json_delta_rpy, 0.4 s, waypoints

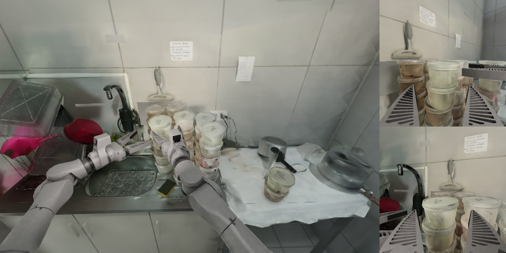R 532 145 359, 93 36 0, 36 -93 1, 119. L 530 268 322, 75 -67 0, -67 -75 0, 119. Base. Camera -108 27 749, 87 0 -50, 0 -100 -1

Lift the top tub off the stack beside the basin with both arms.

{"right": {"position": {"x": -4.8, "y": 7.6, "z": -1.7}, "rotation": {"roll": 0.2, "pitch": 0.2, "yaw": 0.7}, "grip": 1.00}, "left": {"position": {"x": 0.2, "y": 0.2, "z": 0.1}, "rotation": {"roll": 0.1, "pitch": -0.1, "yaw": 0.0}}}
